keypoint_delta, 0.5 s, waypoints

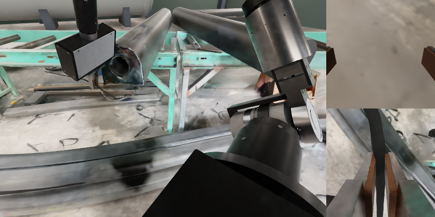R -216 232 435, -27 92 29, 46 -15 88, 7. L -733 844 -74, -59 67 45, 62 1 79, 74. Base. Head -52 37. Camera 1017, 0 60 80, 100 -1 0

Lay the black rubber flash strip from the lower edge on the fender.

R495418672485496490495512462 L500500500 B500500502 E500500
